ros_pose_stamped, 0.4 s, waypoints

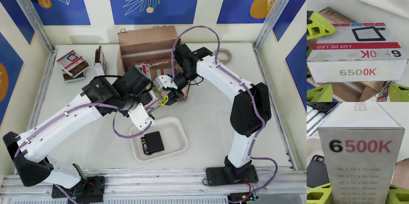R 269 -27 207, -29 76 -58, 90 43 12, 37. L 222 44 271, 44 -28 -85, -35 82 -45, 50. Camera -175 18 942, 51 -3 -86, -7 -100 -1
right_pose: {position: {x: 0.2687, y: -0.0270, z: 0.2071}, orientation: {x: -0.451, y: -0.765, z: -0.288, w: 0.359}}
right_gripper: {position: 0.0369}
left_pose: {position: {x: 0.2221, y: 0.0436, z: 0.2714}, orientation: {x: -0.225, y: 0.936, z: -0.193, w: 0.191}}
left_gripper: {position: 0.0505}

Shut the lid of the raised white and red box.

right_pose: {position: {x: 0.2683, y: -0.0267, z: 0.2076}, orientation: {x: -0.450, y: -0.764, z: -0.288, w: 0.361}}
right_gripper: {position: 0.0256}
left_pose: {position: {x: 0.2088, y: 0.0491, z: 0.2944}, orientation: {x: -0.222, y: 0.934, z: -0.203, w: 0.195}}
left_gripper: {position: 0.0502}
